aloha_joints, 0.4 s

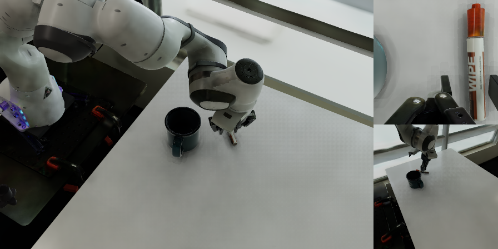R joints -19 43 38 -117 -22 143 78, 517 227 36, -18 17 -97, 74 67 -2, 42. Camera 831 -568 1214, -29 51 -81, 87 50 0
[-0.326, 0.749, 0.655, -2.041, -0.385, 2.491, 1.369, 0.48]

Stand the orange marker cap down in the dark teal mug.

[-0.426, 0.860, 0.746, -1.957, -0.299, 2.397, 1.238, 0.48]
